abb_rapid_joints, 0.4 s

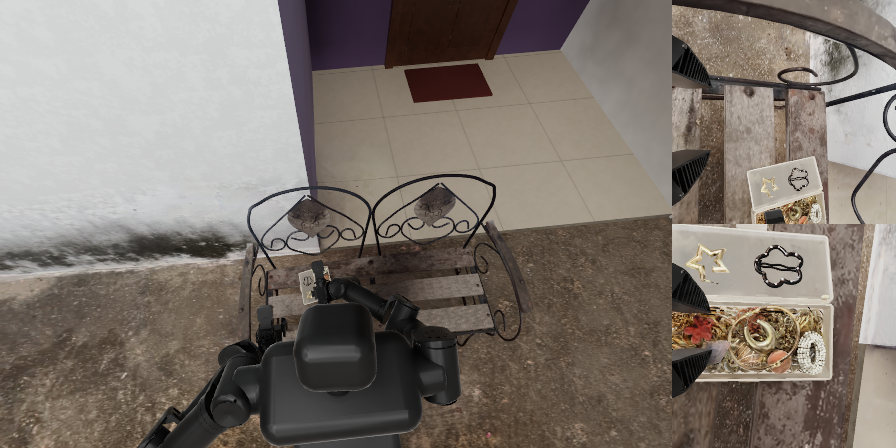R joints -30 -3 60 -62 -82 39 -55, 374 38 39, 24 4 -97, 13 -99 -1, 29. L joints 43 48 -8 -144 66 36 55, 232 230 202, 53 3 -84, 1 -100 -3, 52. Camera -14 -9 1477, 45 -3 -89, -10 -100 -2
T_ROB_R: MoveAbsJ [-30.3,-2.9,59.9,-61.9,-81.7,39.5,-54.7], vmax, fine, tool0;
T_ROB_R: g_MoveTo 29.2;
T_ROB_L: MoveAbsJ [43.0,47.7,-7.8,-143.8,65.6,36.3,55.3], vmax, fine, tool0;
T_ROB_L: g_MoveTo 52.3;

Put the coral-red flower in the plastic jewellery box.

T_ROB_R: MoveAbsJ [-28.9,-7.5,56.8,-74.4,-87.7,43.3,-64.5], vmax, fine, tool0;
T_ROB_R: g_MoveTo 30.5;
T_ROB_L: g_MoveTo 52.8;
